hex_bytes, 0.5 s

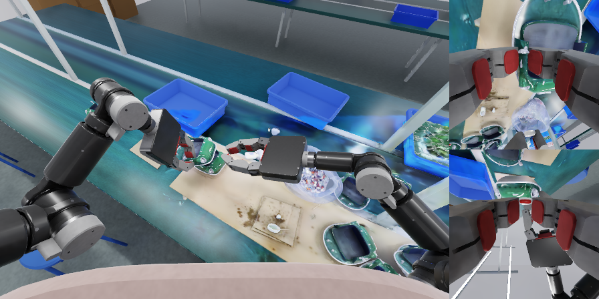R 12 559 415, -83 41 37, -39 5 -92, 21. L -126 636 437, 28 93 22, 16 -27 95, 14. Base. Camera 808, 1 79 61, 100 -1 0

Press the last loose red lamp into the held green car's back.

8257E984E7EF7F481ECEB800800800800800800DEC800800800
